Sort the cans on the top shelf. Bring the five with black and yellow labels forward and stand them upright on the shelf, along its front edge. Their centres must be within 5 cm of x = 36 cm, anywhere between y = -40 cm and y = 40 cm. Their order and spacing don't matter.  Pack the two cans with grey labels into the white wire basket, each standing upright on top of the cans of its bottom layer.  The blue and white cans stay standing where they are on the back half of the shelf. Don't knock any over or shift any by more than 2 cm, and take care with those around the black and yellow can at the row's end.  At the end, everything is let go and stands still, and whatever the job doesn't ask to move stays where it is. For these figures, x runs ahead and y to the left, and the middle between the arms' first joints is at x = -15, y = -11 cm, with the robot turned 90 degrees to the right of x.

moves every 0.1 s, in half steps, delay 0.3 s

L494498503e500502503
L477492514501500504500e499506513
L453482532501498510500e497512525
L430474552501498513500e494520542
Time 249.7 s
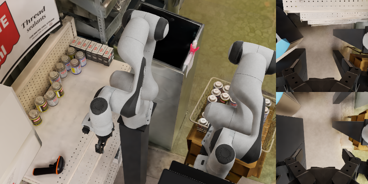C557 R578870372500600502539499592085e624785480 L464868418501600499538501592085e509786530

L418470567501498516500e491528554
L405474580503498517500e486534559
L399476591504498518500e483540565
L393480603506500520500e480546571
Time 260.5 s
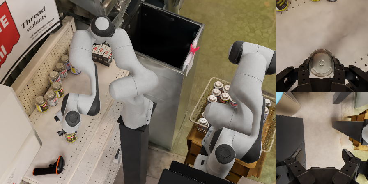C557 R578870372500600502539499592085e624785480 L405922466474592531577500564041e452821554

hold
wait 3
L497498500500500500514
L499498499500500500513
L500498500500500500513
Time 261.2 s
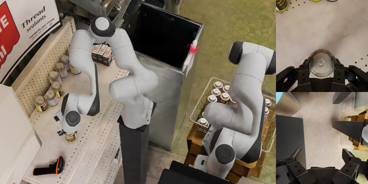C557 R578870372500600502539499592085e624785480 L405922465474592531577500564041e452821554

L501500499500500500505
L493472504
L483442508
L460442520501494499500
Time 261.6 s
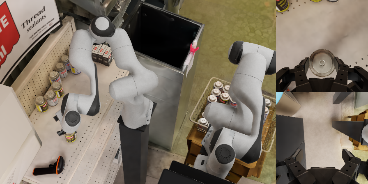C557 R578870372500600502539499592085e624785480 L405921465474592531577500564054e453821554

L448468527501488499500
L438498525499486499500
L435502519497484500500
L433504518499482499500
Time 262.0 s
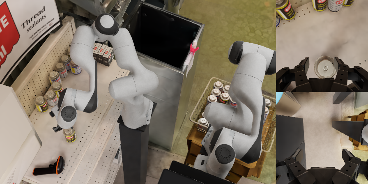C557 R578870372500600502539499592085e624785480 L398912469473591531574500567054e457820556

L432504517500482500500
L432502514500484500500
L432504514500484500500
L431504512499482499500
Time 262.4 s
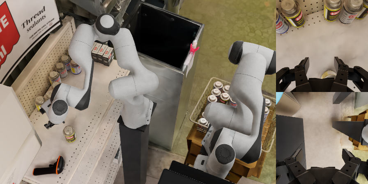C557 R578870372500600502539499592085e624785480 L384912473469591527565500576054e457823558

L429506514499482499500
L431504512499484499500
L432504511500484500500
L432504511500482500500
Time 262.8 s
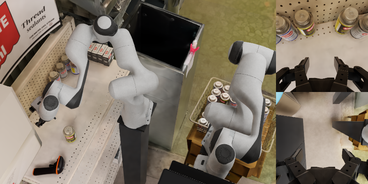C557 R578870372500600502539499592085e624785480 L370913476466591523555500583054e455825558

L431506512500482500500
L458506508497490500500
L463504505499492499500
L465502504500490500500
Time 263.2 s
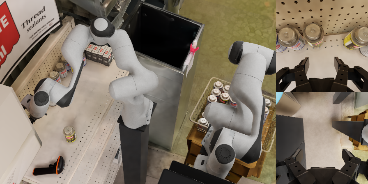C557 R578870372500600502539499592085e624785480 L356913479464591519544499590054e452829558

L453502510500490500500
L473506504
L484506501
L482502501
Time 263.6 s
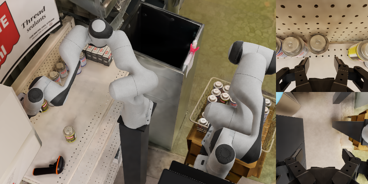C557 R578870372500600502539499592085e624785480 L348913480462591516539500592054e450831558

L476502504
L480504503
L484504501
L486504503
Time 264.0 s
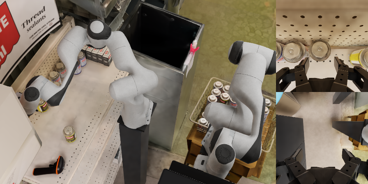C557 R578870372500600502539499592085e624785480 L344913481462591516538500592054e448833557

L486504503
L487504501
L490504501
L494502500
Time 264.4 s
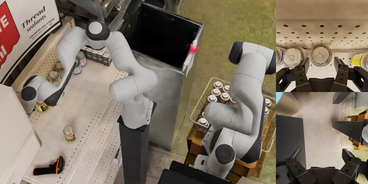C557 R578870372500600502539499592085e624785480 L341913482463591516538500592054e447834556

hold
hold
hold
hold
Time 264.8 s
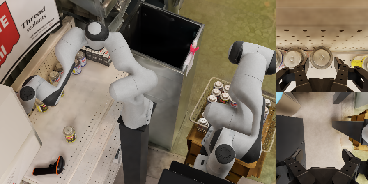C557 R578870372500600502539499592085e624785480 L340914482463591516538500592054e446835556

L496516501
L493524504
L491528503
L492520500
L493512501
L493512501
L494514503
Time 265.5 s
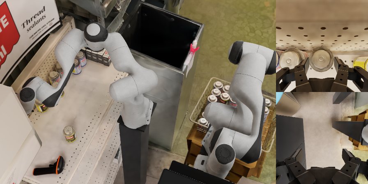C557 R578870372500600502539499592085e624785480 L339918482463592516538500593054e445837556

L496516501
L494514500
L496508499
hold
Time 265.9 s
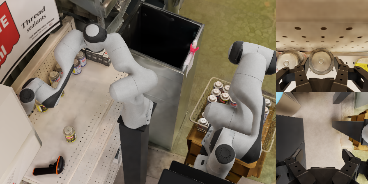C557 R578870372500600502539499592085e624785480 L338921483463592516538500593054e444838555

hold
hold
hold
L500500500500500500472
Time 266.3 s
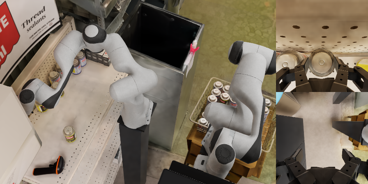C557 R578870372500600502539499592085e624785480 L338922483463592516538500593054e444838555

L500500500500500500472
L500500500500500500476
L501502501500500500485
L501502501500500500486
L501502501500500500486
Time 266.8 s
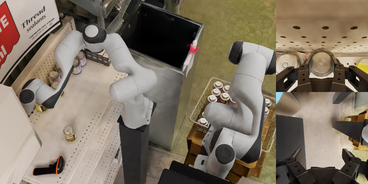C557 R578870372500600502539499592085e624785480 L337922483463591515538500593040e444838555

L511486497
L521472493
L545464483500502500490
L558464476
L567476471500504500490
L564482468500506500490
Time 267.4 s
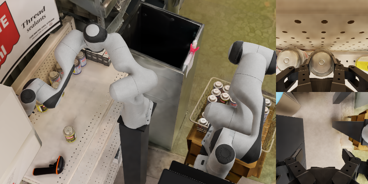C557 R578870372500600502539499592085e624785480 L341918481463592515538500592040e446837556

L555482465500506500490
L554482458501506501490
L551484455
L550486454501506501490
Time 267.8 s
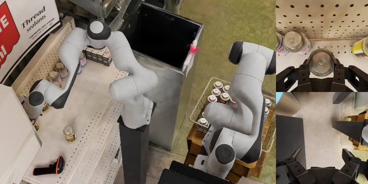C557 R578870372500600502539499592085e624785480 L355916474464592516541500591040e448832557

L551490455500506500490
L554490458501506501490
L557492461501506501490
L558494465
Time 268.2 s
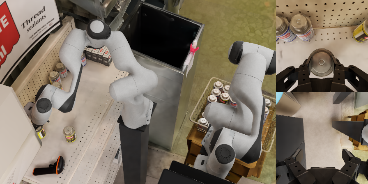C557 R578870372500600502539499592085e624785480 L366915465464592518545500589040e447829554

L560496469500506500490
L562496472500506500490
L564498473501506501490
L560500475
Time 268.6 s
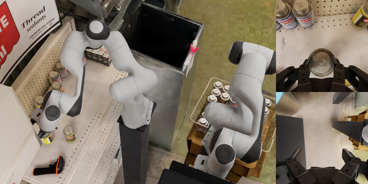C557 R578870372500600502539499592085e624785480 L378915457465592519548500588040e446827552

L535498485
L527500487500504500490
L524502490
L533504485
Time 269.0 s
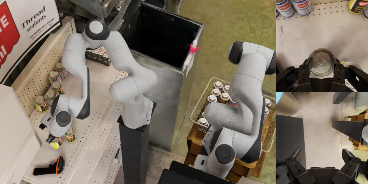C557 R578870372500600502539499592085e624785480 L390916452465592520551500586040e444826550

L524502487
L511502494
L509504494
L510506493
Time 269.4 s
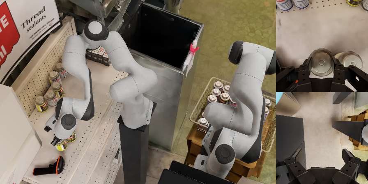C557 R578870372500600502539499592085e624785480 L396918450466592520552500586040e443826549

L509506492
L504502496
L501504499
L500506497
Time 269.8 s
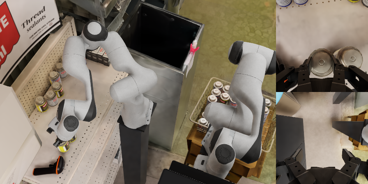C557 R578870372500600502539499592085e624785480 L398920449466592521552500586040e443826548

L500506497
hold
hold
hold
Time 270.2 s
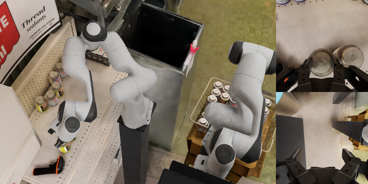C557 R578870372500600502539499592085e624785480 L399922449466592521552500586040e442826548

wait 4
L497498500500500500514
L499498499500500500514
L499498499500500500514
L501502501500500500506
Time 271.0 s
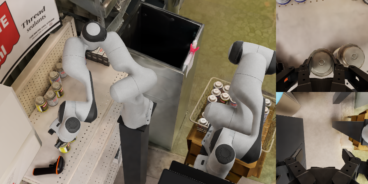C557 R578870372500600502539499592085e624785480 L398922449466592521552500586040e442826547

L499472510
L493440518
L480442539
L471472556501498499500
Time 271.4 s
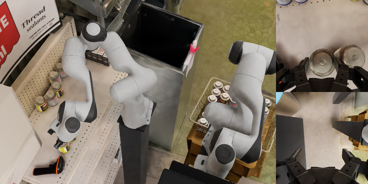C557 R578870372500600502539499592085e624785480 L398920449465591521552500586054e444825549

L467502563500494497500
L466502556497494500500
L466502559499494501500
L467504561
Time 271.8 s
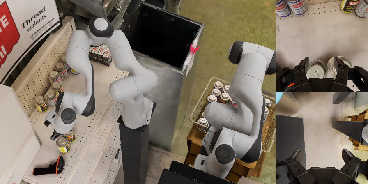C557 R578870372500600502539499592085e624785480 L392912458465591521550499586054e452825555

L467502558499494499500
L464502558499494499500
L463502559497494500500
L463504559
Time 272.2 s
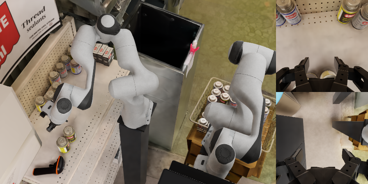C557 R578870372500600502539499592085e624785480 L386912471465591520548499588054e461827562

L464504558499494501500
L463502559500494500500
L464502558500494500500
L463502559500494500500
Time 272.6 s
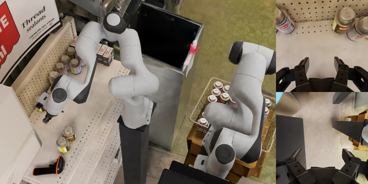C557 R578870372500600502539499592085e624785480 L378913484464591518545500590054e469830567

L461504558499494501500
L463504559497494500500
L466504554
L471502545
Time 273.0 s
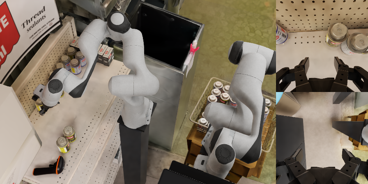C557 R578870372500600502539499592085e624785480 L371913496463591517541499591054e475832570

L479502532500496500500
L487502515
L490502516
L489502517
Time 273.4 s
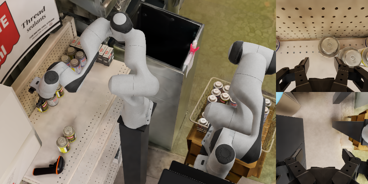C557 R578870372500600502539499592085e624785480 L365913506463592516539500592054e478835571

L487502521
L490502516
L493502510
L491500511
